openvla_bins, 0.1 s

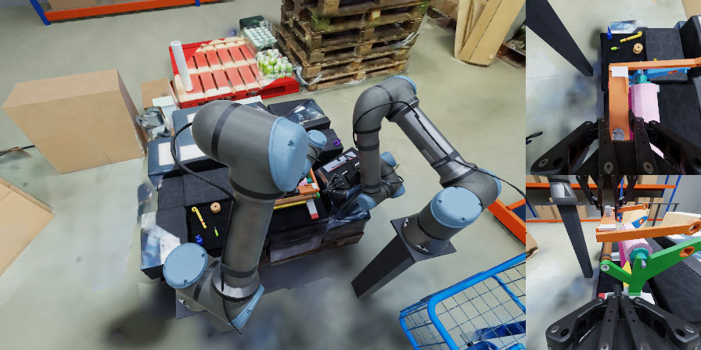R 292 78 1213, -84 46 29, -22 -78 59, 0. L 91 73 1097, -31 63 71, -23 -78 59, 37. Camera 1146, -1 -61 -79

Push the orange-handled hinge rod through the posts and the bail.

128 128 128 128 128 128 0 128 130 130 128 128 128 0
